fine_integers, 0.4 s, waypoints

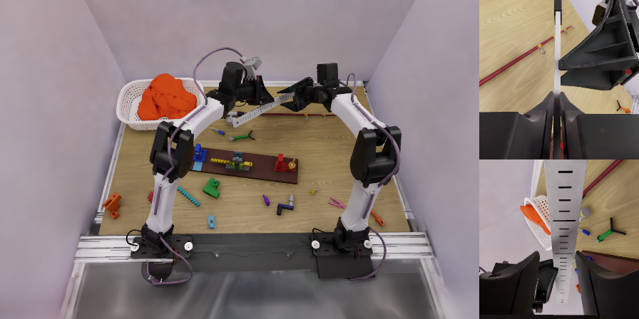R 504 -128 191, 60 52 -60, -53 -30 -79, 43. L 492 -78 201, 45 -84 -31, -59 -53 60, 8. Camera -183 49 938, 49 -1 -87, -1 -100 1
50361,-12833,19082,-19811,10607,-3977,4273,49244,-7799,20063,19554,-3941,9192,775

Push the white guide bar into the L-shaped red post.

48676,-16138,22423,-20359,10427,-4242,4344,49224,-7811,20238,19503,-3960,9253,0
